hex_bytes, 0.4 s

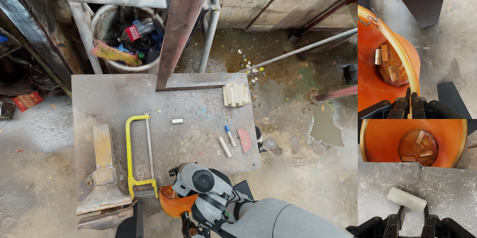R 201 859 -138, 1 100 -5, -98 0 -18, 34. L 243 963 -410, -2 99 13, 9 14 -99, 5. Camera 876, 22 97 13, 97 -22 0

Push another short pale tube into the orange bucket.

AE578581A84E90B8029EA800800800800800800FFD
